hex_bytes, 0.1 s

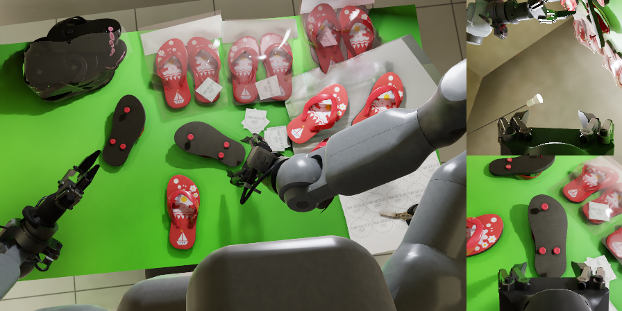R 6 1287 213, -40 87 29, 44 -10 89, 75. L -284 1178 187, 69 -26 68, -19 84 51, 81. Camera 1339, 0 99 16, 100 0 0

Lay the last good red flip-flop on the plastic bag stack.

8317E37007FF7E782525980080080080080080014D
